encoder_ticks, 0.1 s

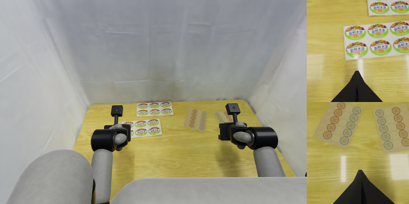R joints 30 17 8 -142 11 69 -1, 448 -240 136, 64 0 -77, 0 -100 0, 0. L joints 31 13 2 -143 7 70 2, 446 210 134, 65 0 -76, 1 -100 0, 0. Torso joints 705. Base. Camera 63 64 703, 70 1 -71, 0 -100 -1
2385,2242,2138,429,2169,2838,2036,0,2397,2201,2074,422,2126,2839,2069,0,705,0,0,2048

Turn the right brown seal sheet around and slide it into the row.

2385,2242,2138,429,2169,2838,2036,0,2397,2201,2074,422,2126,2839,2069,0,705,10,2,2048
